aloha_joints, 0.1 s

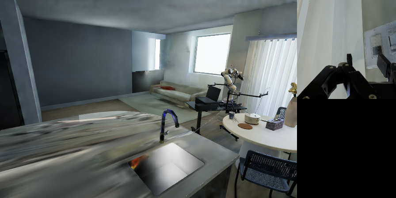R joints -16 -34 49 -132 -11 142 53, -291 481 478, 14 70 -71, -98 20 0, 48. Camera 2822 -2264 1034, -95 15 -28, 16 99 0
[-0.272, -0.590, 0.862, -2.307, -0.192, 2.477, 0.925, 0.54]

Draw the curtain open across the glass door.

[-0.275, -0.588, 0.863, -2.307, -0.193, 2.479, 0.925, 0.08]
